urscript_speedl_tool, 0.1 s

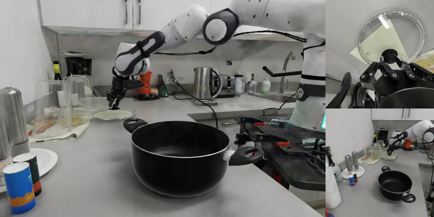R -264 227 1013, -30 94 16, -46 0 -89, 46. Camera 282, 0 23 97, 100 0 0

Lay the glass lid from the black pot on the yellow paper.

speedl(in_tool([0.004, 0.004, 0.001, 0.00, 0.00, 0.00]), a=5)
rq_move(239)
